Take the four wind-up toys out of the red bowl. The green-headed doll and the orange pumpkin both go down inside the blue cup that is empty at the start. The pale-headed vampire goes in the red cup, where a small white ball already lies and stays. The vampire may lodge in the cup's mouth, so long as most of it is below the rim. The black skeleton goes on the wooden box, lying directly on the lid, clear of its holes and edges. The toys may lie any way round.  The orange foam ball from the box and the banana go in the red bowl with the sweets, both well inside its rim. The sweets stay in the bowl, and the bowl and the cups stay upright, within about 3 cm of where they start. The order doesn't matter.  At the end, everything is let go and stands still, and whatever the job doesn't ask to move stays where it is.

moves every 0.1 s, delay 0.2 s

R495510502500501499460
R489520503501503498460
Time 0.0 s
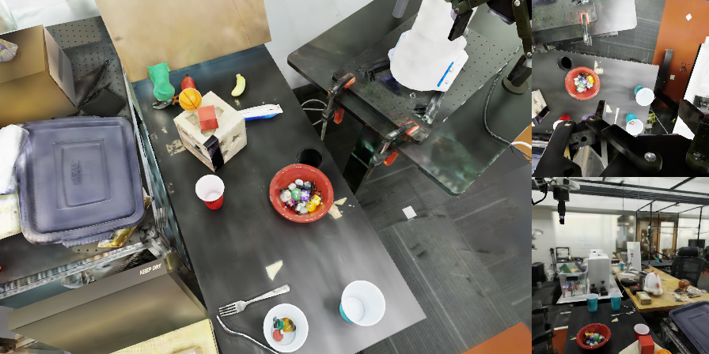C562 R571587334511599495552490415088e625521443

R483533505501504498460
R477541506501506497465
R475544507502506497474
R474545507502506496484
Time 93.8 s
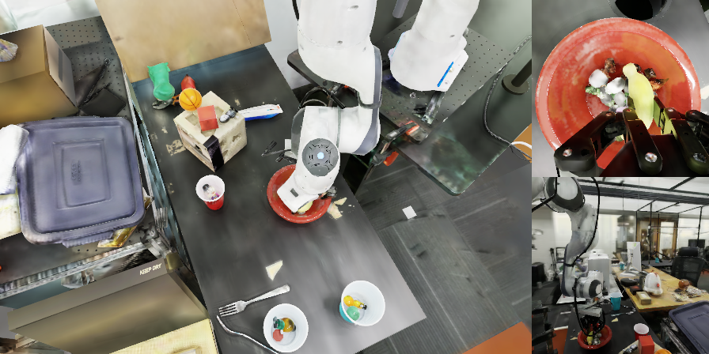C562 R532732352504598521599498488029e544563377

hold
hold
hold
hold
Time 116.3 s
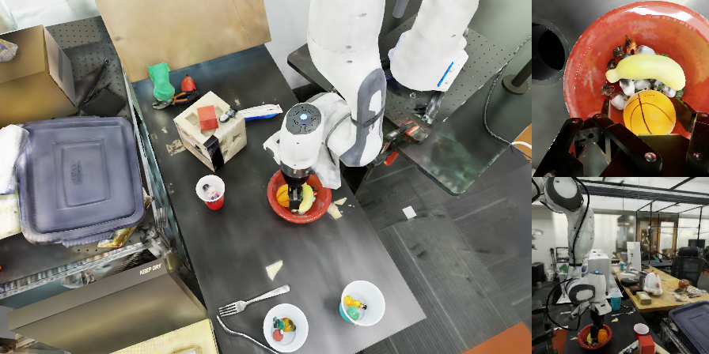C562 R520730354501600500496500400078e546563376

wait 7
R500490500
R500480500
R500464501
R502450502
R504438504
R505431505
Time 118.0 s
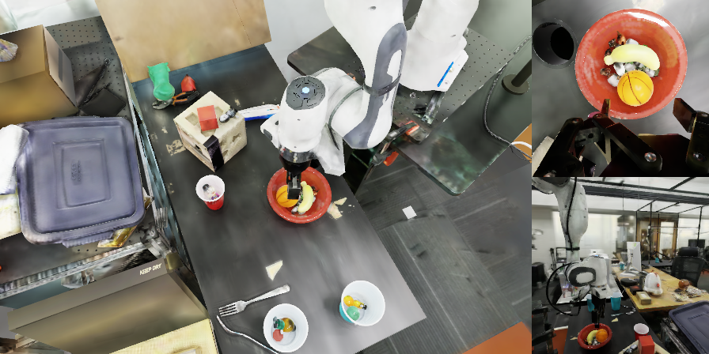C562 R518708352500600498496498400078e554545384

R508485507
R507497506
R505501505
R502501503
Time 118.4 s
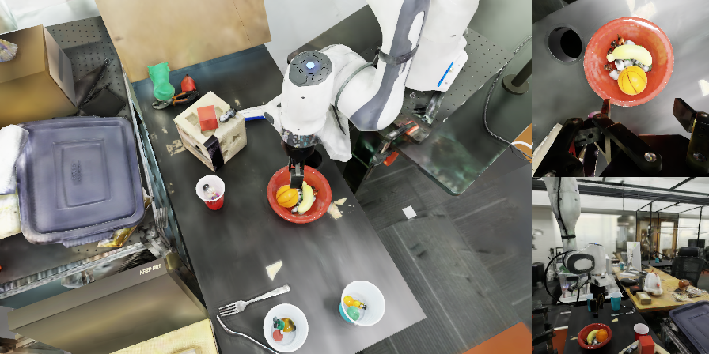C562 R519697353500600498496498400078e561535390

hold
hold
R498499499
R498499499
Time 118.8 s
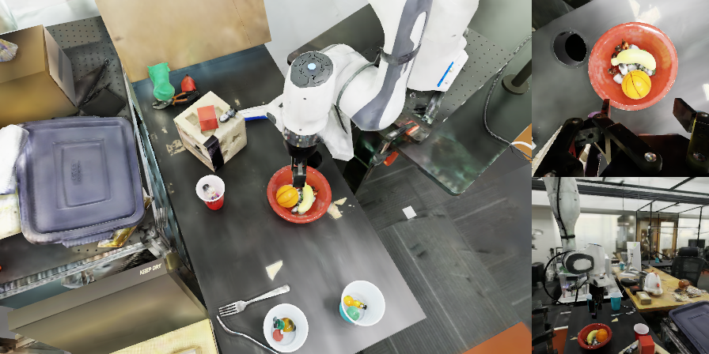C562 R521698354501600500496500400078e562535389

R498499499
R498499498
R498499499
R498499499
hold
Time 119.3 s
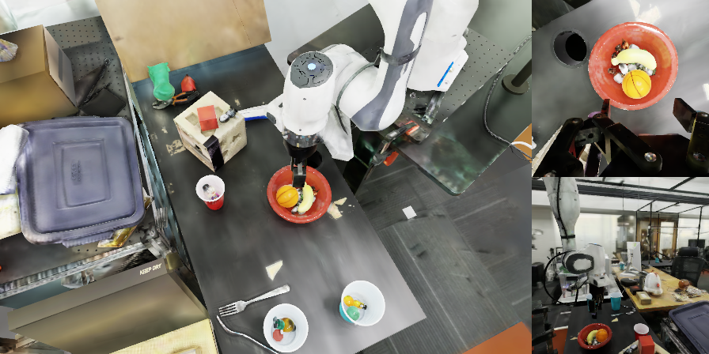C562 R520697354501600500496500400078e562535389

hold
hold
hold
hold
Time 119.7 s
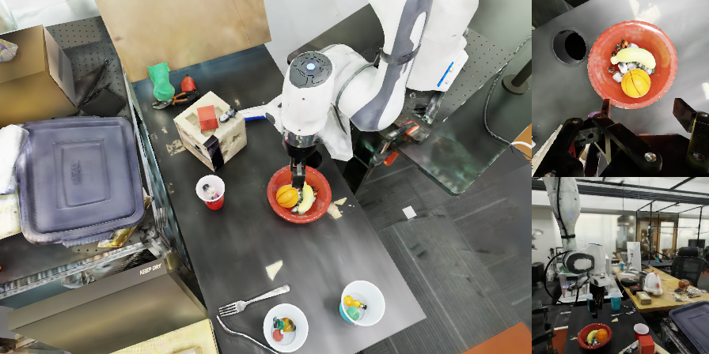C562 R520697354501600500496500400078e562535389

hold
hold
hold
hold
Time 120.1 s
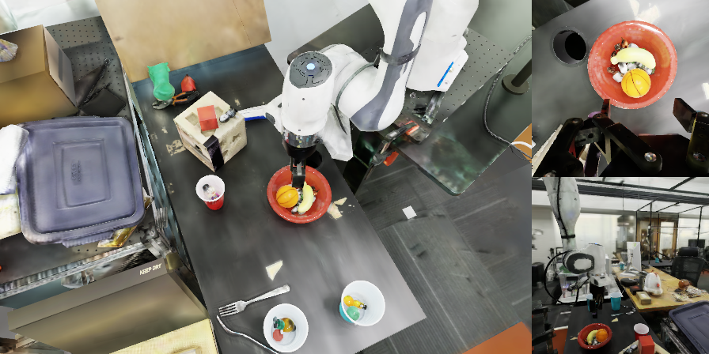C562 R520697354501600500496500400078e562535389

hold
hold
hold
hold
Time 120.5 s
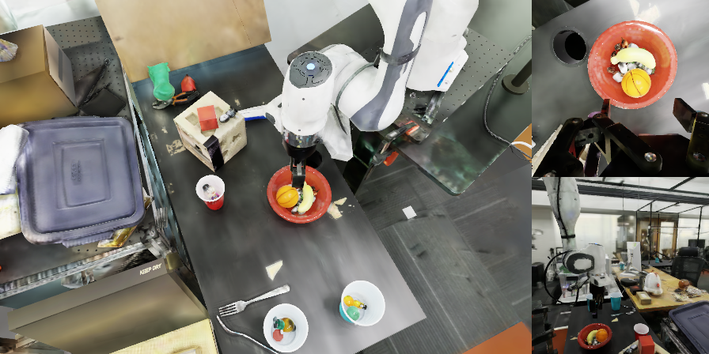C562 R520697354501600500496500400078e562535389

hold
hold
hold
hold
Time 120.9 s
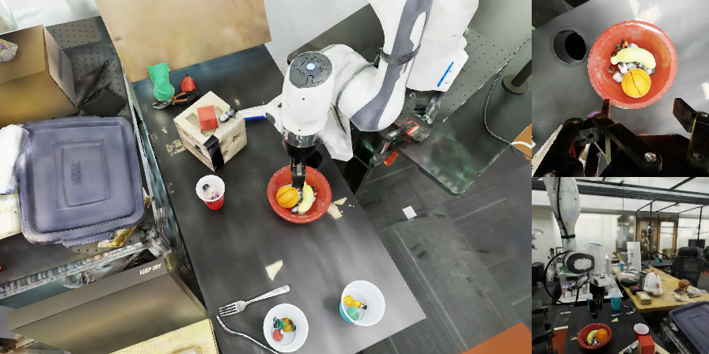C562 R520697354501600500496500400078e562535389

done
